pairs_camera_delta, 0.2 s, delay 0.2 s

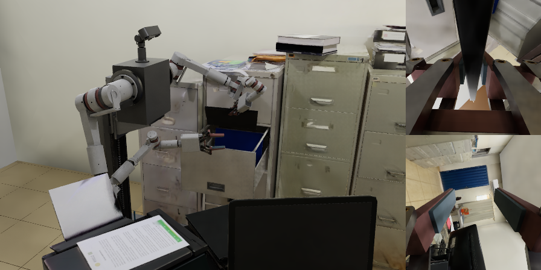R 91 30 1731, 99 -6 -9, -9 -89 -45, 56. L 162 -132 2154, -44 30 85, -15 90 -40, 16. Camera 1007, 0 -94 -34

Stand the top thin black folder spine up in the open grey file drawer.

R: position x=+0 y=+0 z=+0 grip=+1 | L: position x=+0 y=+17 z=+2 rotation rx=-2.7 ry=+0.1 rz=+0.9 grip=-16
